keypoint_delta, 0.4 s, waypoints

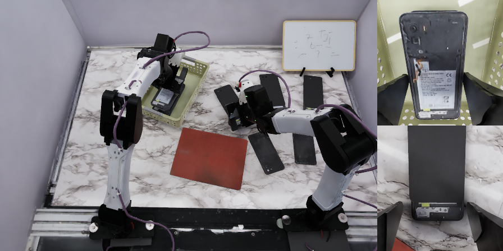R 178 916 544, -28 72 64, 91 0 41, 92. L -100 869 650, 17 90 39, 92 0 -39, 75. Camera 940, -2 87 49, 100 2 0

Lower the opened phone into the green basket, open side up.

R502502502496500500505499502 L499520499490497509517497498
